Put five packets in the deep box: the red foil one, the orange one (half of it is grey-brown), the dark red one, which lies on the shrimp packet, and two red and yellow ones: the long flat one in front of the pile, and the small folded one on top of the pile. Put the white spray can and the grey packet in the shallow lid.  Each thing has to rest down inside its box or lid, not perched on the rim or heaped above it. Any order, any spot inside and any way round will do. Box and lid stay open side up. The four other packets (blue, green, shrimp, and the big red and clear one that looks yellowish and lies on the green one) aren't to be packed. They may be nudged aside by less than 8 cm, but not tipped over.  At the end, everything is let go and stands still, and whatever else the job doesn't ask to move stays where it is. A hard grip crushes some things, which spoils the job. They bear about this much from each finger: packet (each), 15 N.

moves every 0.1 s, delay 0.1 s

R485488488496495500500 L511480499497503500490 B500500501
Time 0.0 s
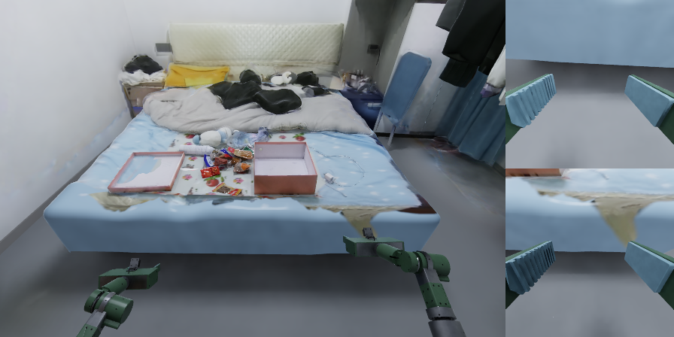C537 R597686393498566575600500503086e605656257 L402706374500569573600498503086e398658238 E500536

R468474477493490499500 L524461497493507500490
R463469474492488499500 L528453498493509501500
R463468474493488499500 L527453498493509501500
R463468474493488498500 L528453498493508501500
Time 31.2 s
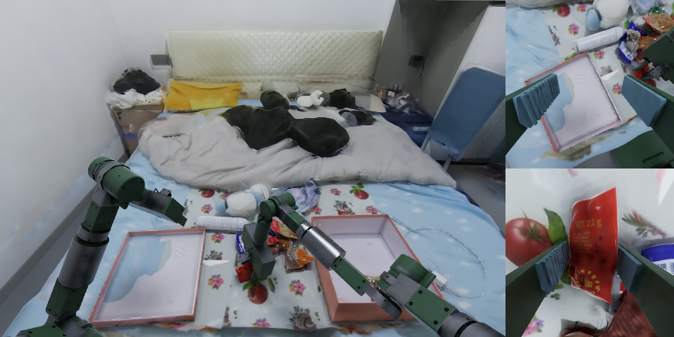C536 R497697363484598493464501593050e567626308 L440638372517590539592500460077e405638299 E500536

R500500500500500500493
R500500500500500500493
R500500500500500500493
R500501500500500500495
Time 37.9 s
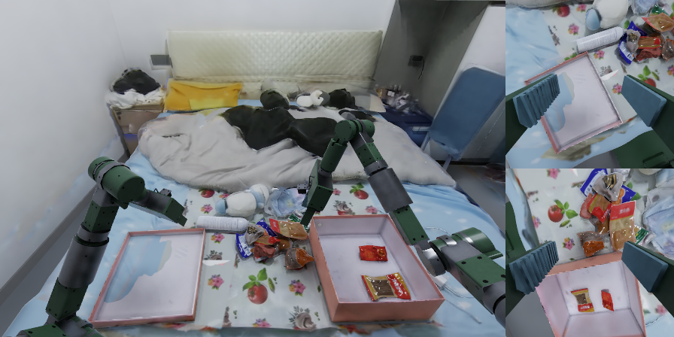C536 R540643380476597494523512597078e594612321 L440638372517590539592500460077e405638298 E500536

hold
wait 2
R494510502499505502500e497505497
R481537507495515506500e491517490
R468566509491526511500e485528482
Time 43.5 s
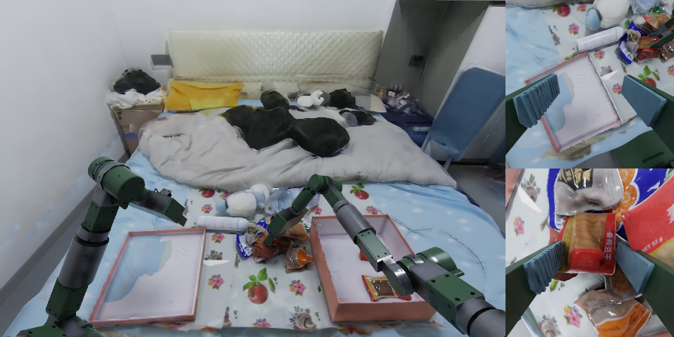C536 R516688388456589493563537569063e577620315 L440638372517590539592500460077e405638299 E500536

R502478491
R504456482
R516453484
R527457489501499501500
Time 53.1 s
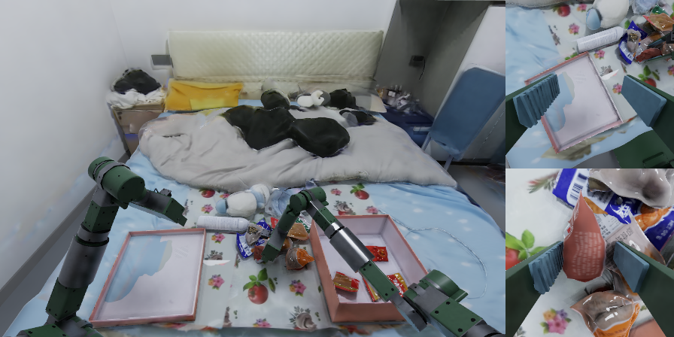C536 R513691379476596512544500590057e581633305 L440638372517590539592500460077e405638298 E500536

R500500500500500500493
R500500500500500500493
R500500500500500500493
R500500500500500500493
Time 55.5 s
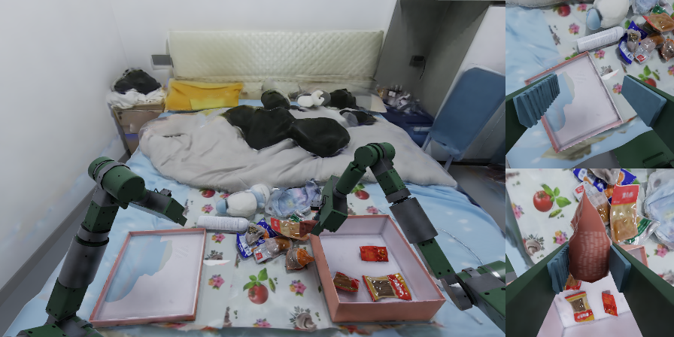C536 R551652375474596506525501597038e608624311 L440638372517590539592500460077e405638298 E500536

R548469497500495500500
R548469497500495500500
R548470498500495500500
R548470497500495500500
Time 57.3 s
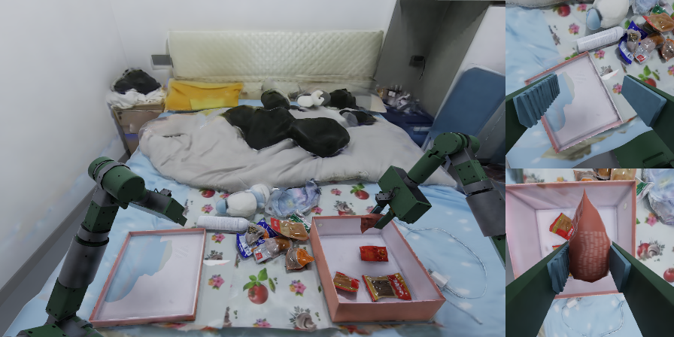C536 R595652373471596501504500600038e638619302 L440638372517590539592500460077e405638299 E500536

R537609471499496497500e517531450
R527571476499497498500e511518466
R511529489e505507486
R502505498
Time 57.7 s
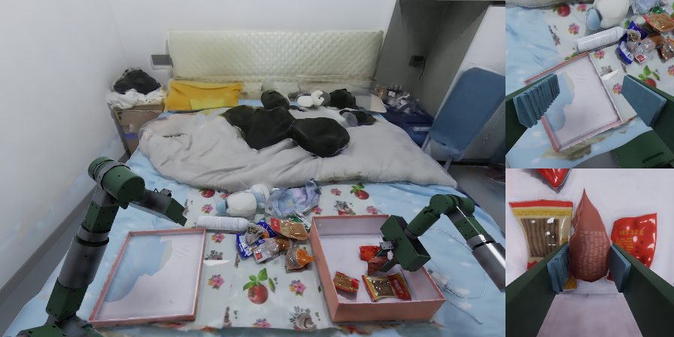C536 R608690364473596498499501600038e643630285 L440638372517590539592500460077e405638299 E500536

hold
hold
hold
R500500500500500500540
R500500500500500500540
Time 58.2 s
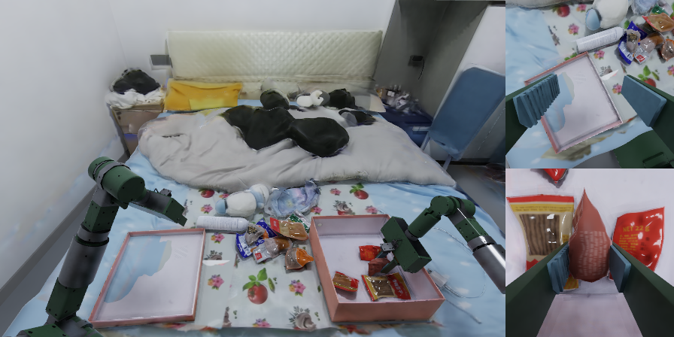C536 R608690364473596498499501600046e644630285 L440638372517590539592500460077e405638299 E500536

R500500500500500500527
R500500500500500500508
hold
hold
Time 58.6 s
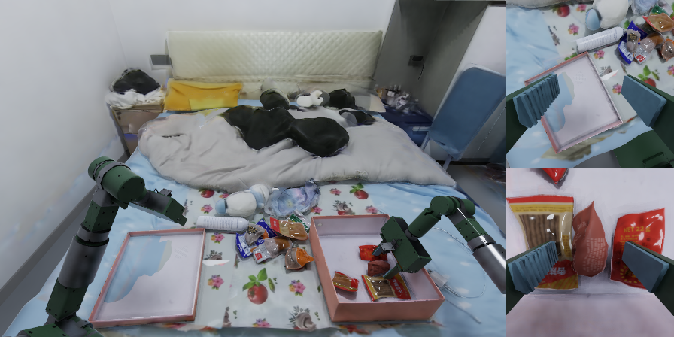C536 R607690364473596498499501600080e644630285 L440638372517590539592500460077e405638299 E500536

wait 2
R488481500
R476461499500500499500
R463459504
R455466507
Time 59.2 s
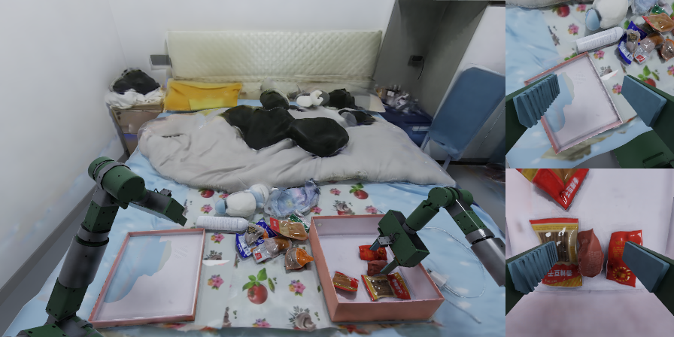C536 R601680364474596499500501600080e642629288 L440638372517590539592500460077e405638299 E500536

R452469510501500499500
R451469512
R451468514
R452468515500499499500
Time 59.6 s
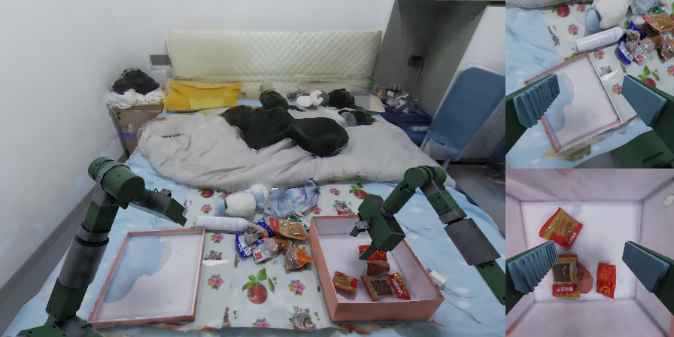C536 R581666368475597499500501600080e632626299 L440638372517590539592500460077e405638299 E500536

R452468515
R452468515
R452468515501499499500
R452468515
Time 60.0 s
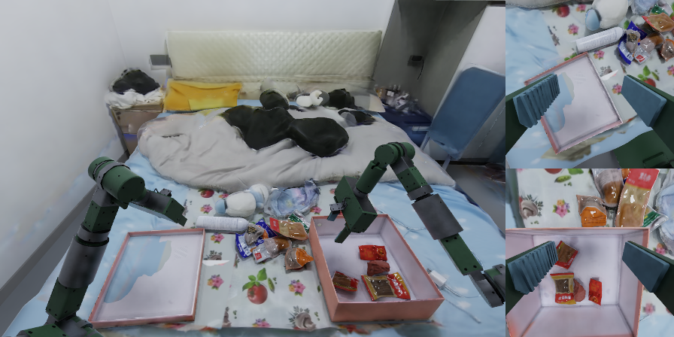C536 R561653374476597499499501600080e618621311 L440638372517590539592500460077e405638298 E500536

R472481509
R492494503e488498504
R500500500e494502500
hold
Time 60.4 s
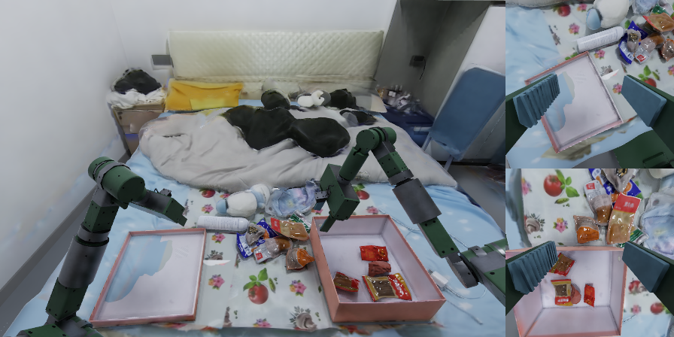C536 R552647378477597500499500600080e609616317 L440638372517590539592500460077e405638299 E500536

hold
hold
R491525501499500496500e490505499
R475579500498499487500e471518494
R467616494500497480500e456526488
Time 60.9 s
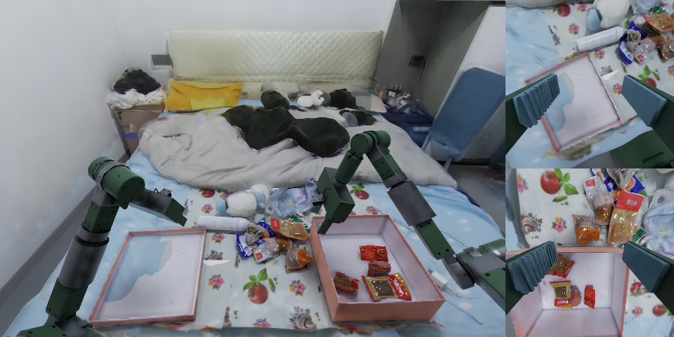C536 R549655378482598499499501600080e606618317 L440638372517590539592500460077e405638299 E500536

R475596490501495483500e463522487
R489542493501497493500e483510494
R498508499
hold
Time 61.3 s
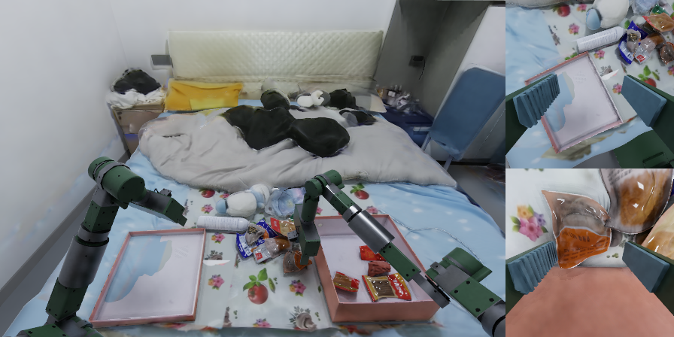C536 R541686375500600499495501600080e594625313 L440638372517590539592500460077e405638298 E500536

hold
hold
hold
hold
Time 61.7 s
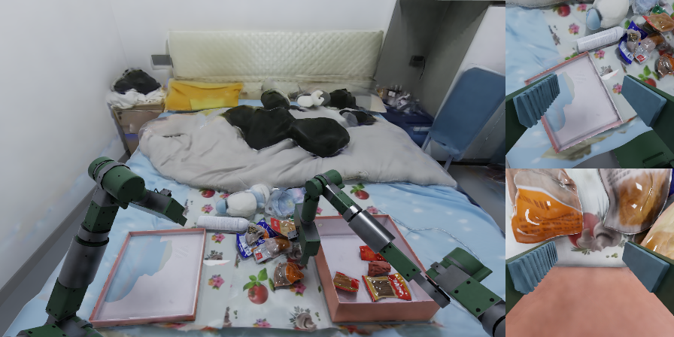C536 R541686375500600500495500600080e595625313 L440638372517590539592500460077e405638298 E500536

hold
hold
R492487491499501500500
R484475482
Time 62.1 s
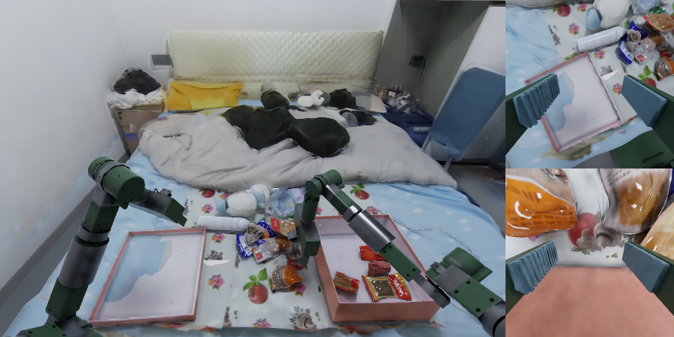C536 R541685375500600499496501600080e594625313 L440638372517590539592500460077e405638299 E500536

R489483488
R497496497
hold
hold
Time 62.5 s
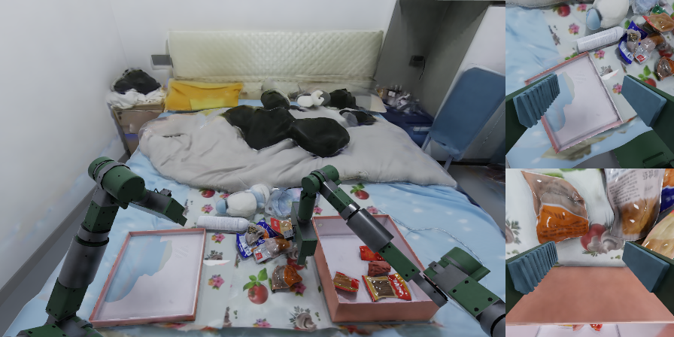C536 R537679371500600499496501600080e593626312 L440638372517590539592500460077e405638298 E500536

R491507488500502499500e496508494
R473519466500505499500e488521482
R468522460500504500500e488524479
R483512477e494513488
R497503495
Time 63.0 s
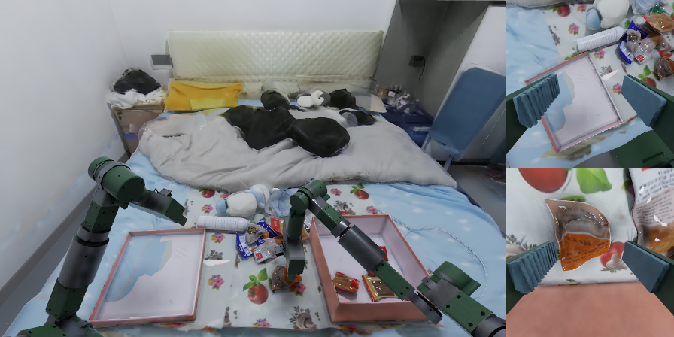C536 R528686360500600499501501600080e590631308 L440638372517590539592500460077e405638298 E500536

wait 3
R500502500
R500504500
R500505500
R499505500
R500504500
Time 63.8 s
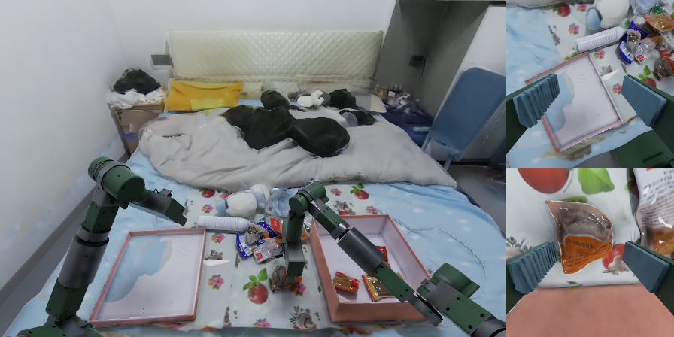C536 R528687360500600499502501600080e589632307 L440638372517590539592500460077e405638298 E500536

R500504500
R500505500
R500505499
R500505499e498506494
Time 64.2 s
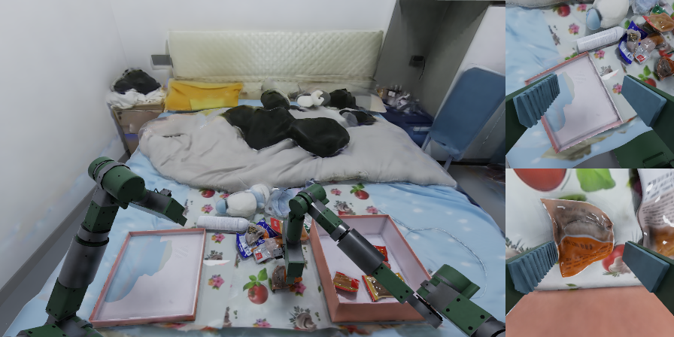C536 R528688360500600499502501600080e589632306 L440638372517590539592500460077e405638298 E500536

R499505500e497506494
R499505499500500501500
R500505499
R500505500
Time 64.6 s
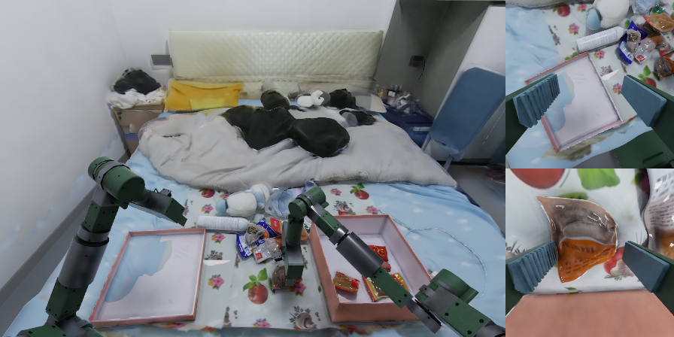C536 R528691359500600499501501600080e588634305 L440638372517590539592500460077e405638298 E500536

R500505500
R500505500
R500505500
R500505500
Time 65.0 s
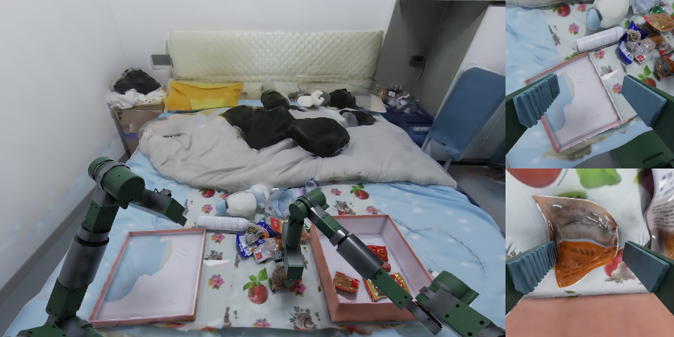C536 R528692359499600499502501600080e589634304 L440638372517590539592500460077e405638298 E500536

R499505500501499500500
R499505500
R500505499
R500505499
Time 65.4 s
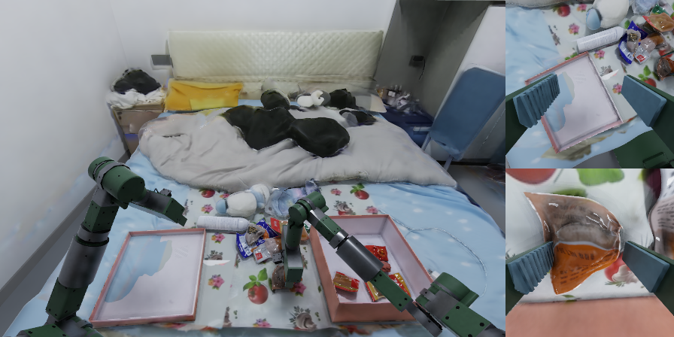C536 R528694359499600500501500600080e589635303 L440638372517590539592500460077e405638298 E500536

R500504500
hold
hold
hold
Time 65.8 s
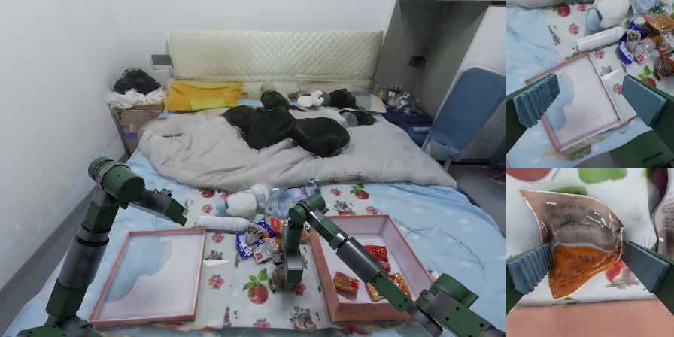C536 R528695359499600500501500600080e589635303 L440638372517590539592500460077e405638298 E500536

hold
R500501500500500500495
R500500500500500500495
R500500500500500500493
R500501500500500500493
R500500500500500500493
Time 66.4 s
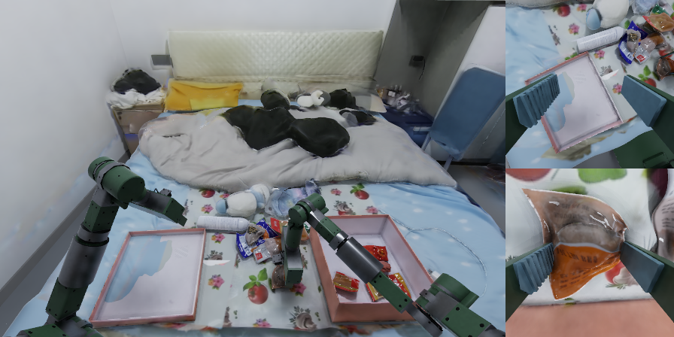C536 R528695360499600500501500600073e589635303 L440638372517590539592500460077e405638298 E500536

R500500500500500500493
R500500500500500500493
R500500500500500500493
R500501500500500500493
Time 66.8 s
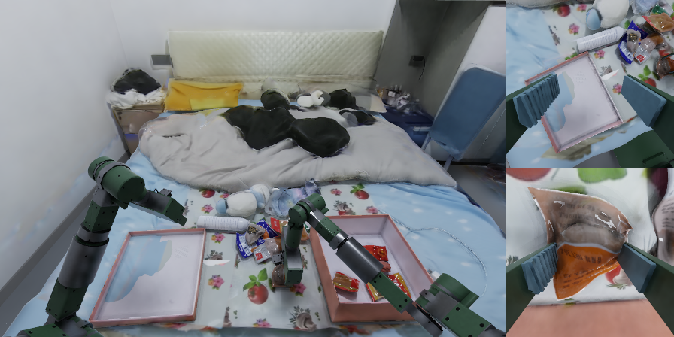C536 R528695360499600500501500600064e589635303 L440638372517590539592500460077e405638298 E500536

R500500500500500500493
R500500500500500500493
R500500500500500500493
R500500500500500500495
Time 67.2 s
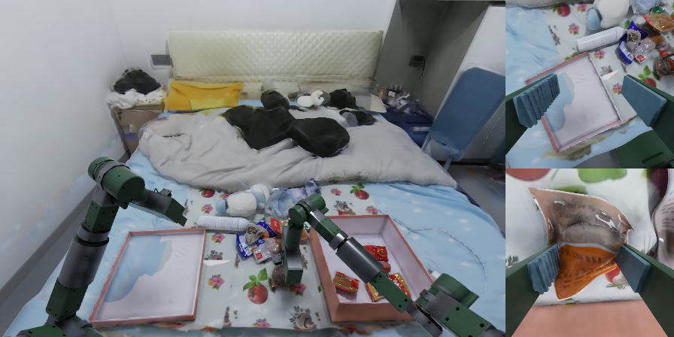C536 R528695360499600500501500600059e589635303 L440638372517590539592500460077e405638298 E500536

R500500500500500500495
R502478501500500500506
R503456502
R505448506
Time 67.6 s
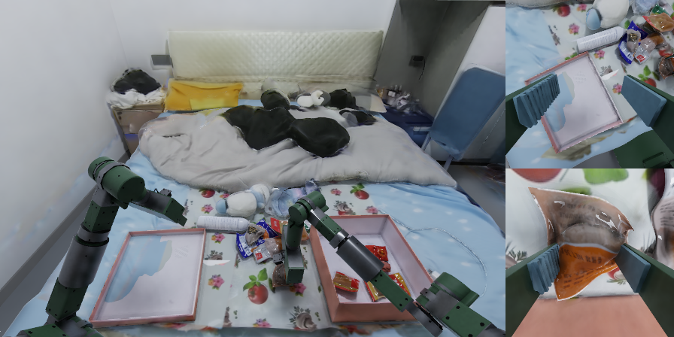C536 R528690359500600500500500600059e589634304 L440638372517590539592500460077e405638298 E500536

R508449508
R514451510
R519453511
R530460510
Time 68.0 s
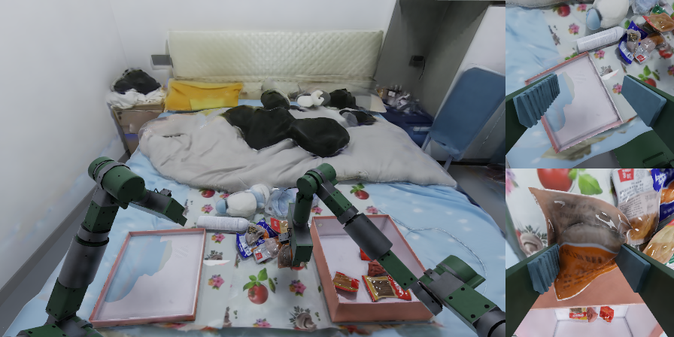C536 R533669362500600500500500600059e592627311 L440638372517590539592500460077e405638298 E500536

R539466508
R544470507
R544471507
R545471506
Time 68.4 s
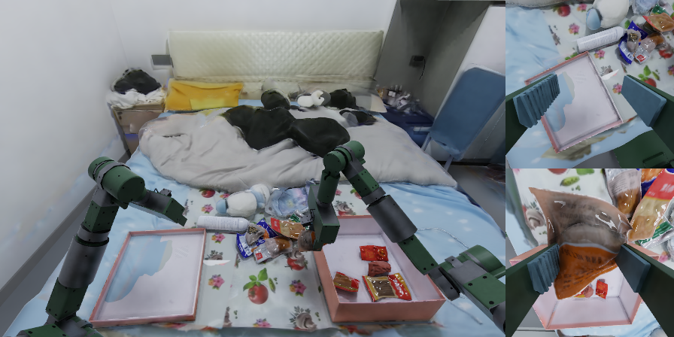C536 R549655365499600500500500600059e602621315 L440638372517590539592500460077e405638298 E500536

R545471505
R545472505
R545472505
R545471504
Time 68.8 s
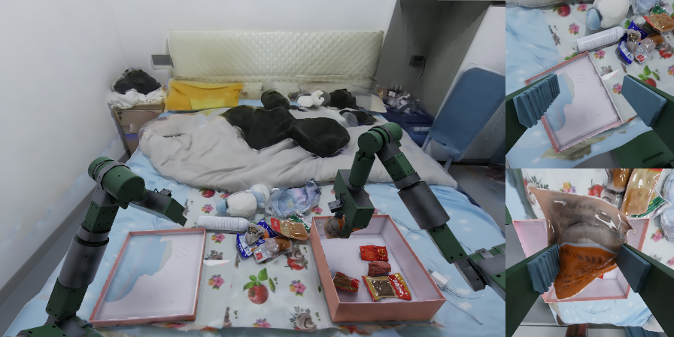C536 R570642368499600500500500600059e615615316 L440638372517590539592500460077e405638299 E500536

R544471504
R526483503
R508495501
hold
